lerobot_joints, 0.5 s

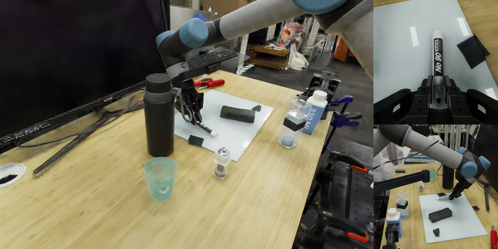R joints -192 -40 66 -81 -89 182, 634 5 32, -56 15 -82, 25 97 0, 14. Camera 303 581 450, 45 -70 -56, -83 -56 4
{"j1.pos": -192.4, "j2.pos": -39.7, "j3.pos": 65.8, "j4.pos": -80.7, "j5.pos": -88.7, "j6.pos": 181.9, "grip.pos": 17}

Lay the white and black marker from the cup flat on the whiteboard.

{"j1.pos": -192.4, "j2.pos": -39.7, "j3.pos": 66.0, "j4.pos": -80.8, "j5.pos": -88.7, "j6.pos": 181.8, "grip.pos": 50}
